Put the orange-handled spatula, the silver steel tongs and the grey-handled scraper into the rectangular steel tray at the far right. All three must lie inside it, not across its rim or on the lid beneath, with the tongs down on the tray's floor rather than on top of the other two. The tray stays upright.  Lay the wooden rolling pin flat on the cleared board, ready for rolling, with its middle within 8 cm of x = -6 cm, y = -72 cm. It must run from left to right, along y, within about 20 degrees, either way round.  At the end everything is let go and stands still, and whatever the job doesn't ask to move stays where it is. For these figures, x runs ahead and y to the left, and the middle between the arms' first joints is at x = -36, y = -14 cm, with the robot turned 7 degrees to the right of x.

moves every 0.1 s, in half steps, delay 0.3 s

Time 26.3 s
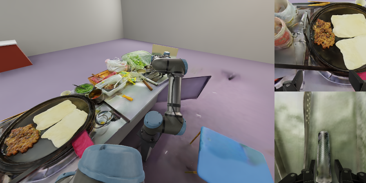C541 R583662520497600498560500420040 L345577262462587532566501575088

R480464475
R492484488
hold
hold
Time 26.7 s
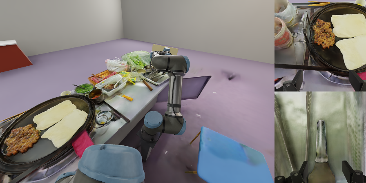C541 R579650516497600498560500420068 L345577262462587532566501575088

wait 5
R494502500
R485502498497502500500
R466500495497506500500
R448498493497510500500
R430494490499514499500
R416490487497516497500
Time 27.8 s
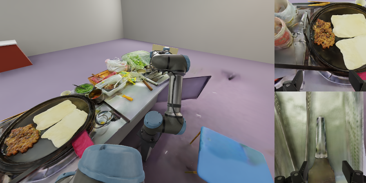C541 R577650515497600497559500419068 L345577262462587532566501575088

R400490482497518497500
R392492475497520497500
R381494469497524497500
R373492460497526494500
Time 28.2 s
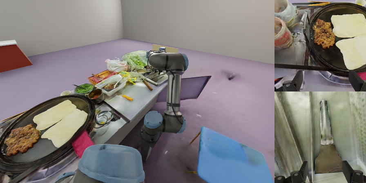C541 R566650513498600496553498415068 L345577262462587532566501575088

R367494453497528494500
R363494443497528494500
R364496434497530494500
R364496426497530494500
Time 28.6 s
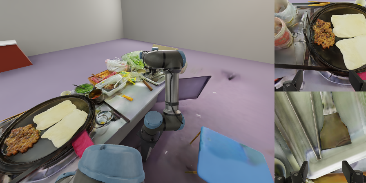C541 R543649507500600493538494408068 L345577262462587532566501575088

R367498417498532491500
R372500411499534493500
R378502402499534490500
R386504396500534492500
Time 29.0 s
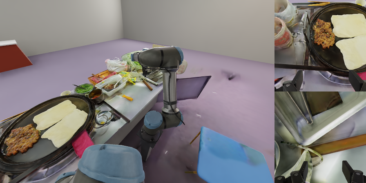C541 R518649495502600491520491402068 L345577262462587532566501575088

R393506392500532492500
R404508390502534493500
R414510389500532492500
R424512388502532490500
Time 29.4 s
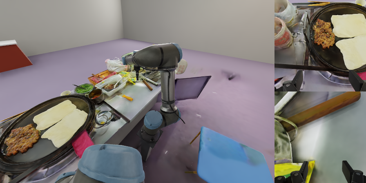C541 R497650477506599489498489401068 L345577262462587532566501575088

R434514390503530492500
R444514392506530492500
R453514397505528493500
R462514403505528493500
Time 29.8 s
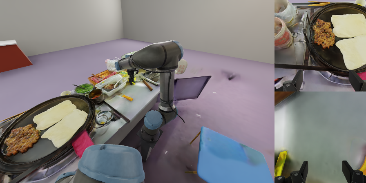C541 R482653457509599488478490403068 L345577262462587532566501575088

R468514410505526493500
R475514418505524493500
R481514428503520495500
R489512437504516496500
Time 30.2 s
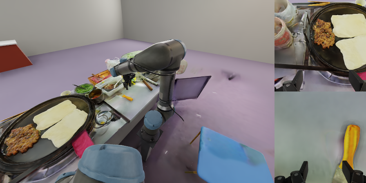C541 R473655438512599489460494408068 L345577262462587532566501575088

R490510447503514497500
R494508457503512497500
R496506469501510499500
R498504480
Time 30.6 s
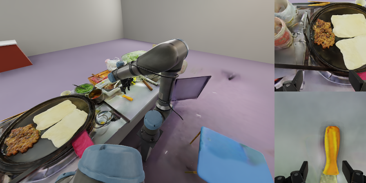C541 R470658426514598489449498414068 L345577262462587532566501575088

R499500493
hold
hold
hold
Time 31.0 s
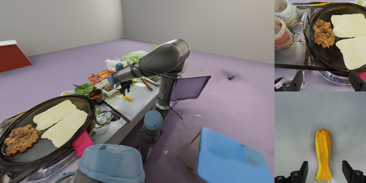C541 R470659420515598490444499417068 L345577262462587532566501575088

hold
R500512500
R501524501501498499500
R503534500
R503534500
R501526499
R501526499
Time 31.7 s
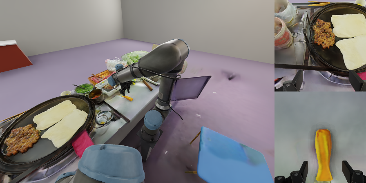C541 R470662420515598490445500417068 L345577262462587532566501575088

R501528499
R501536499
R500536500
R500528500
